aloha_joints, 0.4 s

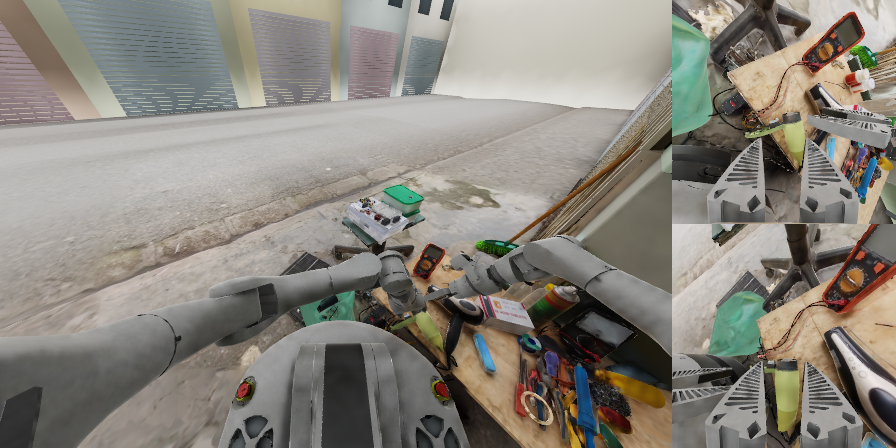R joints -43 -65 -16 -90 55 -65 32, 431 -355 129, 20 41 -89, 28 -90 -35, 69. L joints 9 6 77 -85 -124 12 63, 376 -257 137, 14 -42 -89, 2 -90 43, 74. Base. Camera 43 24 808, 78 -1 -62, 0 -100 1
[0.162, 0.104, 1.346, -1.477, -2.158, 0.217, 1.093, 0.61, -0.755, -1.141, -0.272, -1.563, 0.959, -1.135, 0.559, 0.58, 0.000, 0.000, 0.000]

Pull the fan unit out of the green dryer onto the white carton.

[0.283, -0.090, 1.440, -1.317, -2.010, -0.114, 0.990, 0.63, -0.581, -1.123, -0.439, -1.506, 0.854, -1.187, 0.638, 0.57, 0.000, 0.000, 0.000]
